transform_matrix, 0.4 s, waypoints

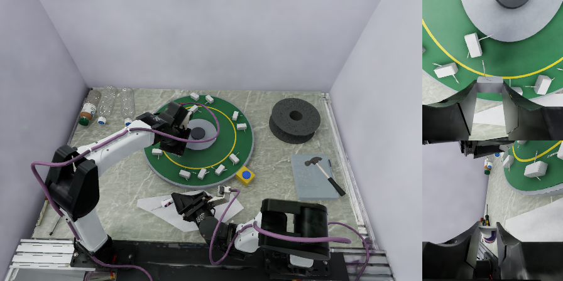R 169 71 115, 85 53 -9, 12 -35 -93, 26. L 350 99 95, 41 -12 -90, -29 -96 -1, 38. Camera -104 -44 867, 54 2 -84, 3 -100 0
right matrix: 0.521 0.115 0.846 0.169 -0.775 -0.350 0.526 0.071 0.357 -0.930 -0.093 0.115; gripper: 0.026
left matrix: 0.865 -0.289 0.410 0.350 -0.264 -0.957 -0.118 0.099 0.426 -0.007 -0.905 0.095; gripper: 0.038

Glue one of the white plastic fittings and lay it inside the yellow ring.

right matrix: 0.520 0.115 0.846 0.169 -0.777 -0.348 0.525 0.071 0.355 -0.930 -0.092 0.115; gripper: 0.020
left matrix: 0.887 -0.226 0.402 0.358 -0.209 -0.974 -0.085 0.085 0.411 -0.008 -0.911 0.062; gripper: 0.000
